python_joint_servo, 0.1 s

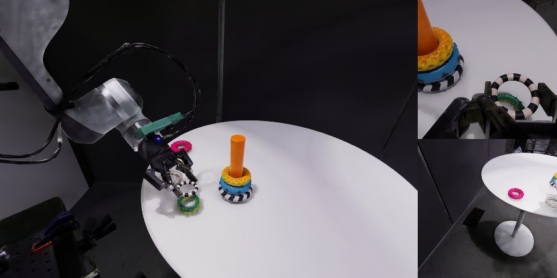R joints 4 15 5 -141 -77 122 -29, 464 -106 78, 15 -80 -57, -98 -20 2, 59. Camera 252 -417 428, 60 64 -48, 72 -69 -2
arm.servo_j([0.067, 0.267, 0.081, -2.455, -1.338, 2.126, -0.500])
arm.gripper.move(0.059)

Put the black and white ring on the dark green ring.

arm.servo_j([0.071, 0.332, 0.080, -2.425, -1.368, 2.132, -0.436])
arm.gripper.move(0.019)
